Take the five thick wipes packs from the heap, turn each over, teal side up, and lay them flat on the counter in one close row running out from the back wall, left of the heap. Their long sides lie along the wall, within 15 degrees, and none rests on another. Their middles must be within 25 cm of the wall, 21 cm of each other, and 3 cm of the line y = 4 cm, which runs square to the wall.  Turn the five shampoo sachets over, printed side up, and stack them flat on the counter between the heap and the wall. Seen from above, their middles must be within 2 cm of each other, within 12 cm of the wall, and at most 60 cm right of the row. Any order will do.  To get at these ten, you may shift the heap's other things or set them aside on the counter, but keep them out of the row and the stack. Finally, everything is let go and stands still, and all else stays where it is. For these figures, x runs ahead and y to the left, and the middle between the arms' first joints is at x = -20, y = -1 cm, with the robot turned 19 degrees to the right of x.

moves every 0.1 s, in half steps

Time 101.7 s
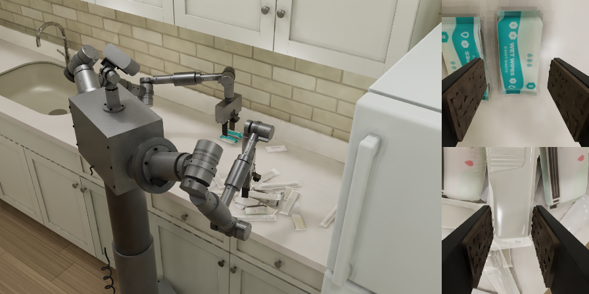C535 R526809616500600499480499402028e502779542 L511809726500600501442501418047e421747725

R502492501
hold
hold
R518502478500506503500e503506485
R563510420502516504500e513518445
R609516349502528504500e521530399
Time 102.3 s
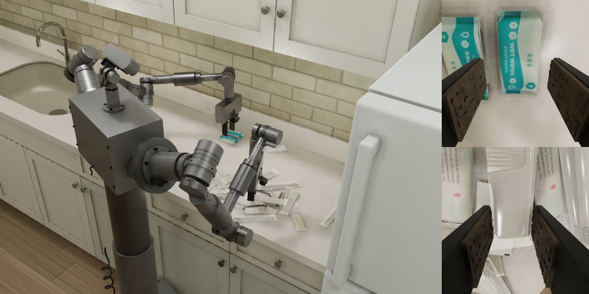C535 R535809605498600501472500404028e504781536 L511809726500600501442501418047e421747725

R626514302499536502500e521530372
R608506304497532498500e516520376
R566500360496520495500e507510411
R525500439498508496500e501504461
R503500490
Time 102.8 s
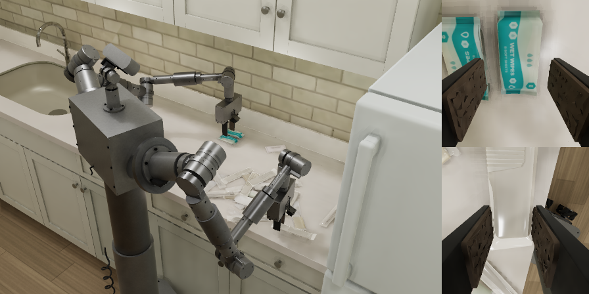C535 R554810572500600499454499411028e506785514 L511809726500600501442501418047e421747725

hold
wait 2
R500516500e494502495
R502546501e479506485
R498554499e476506482
R497530498e487502491
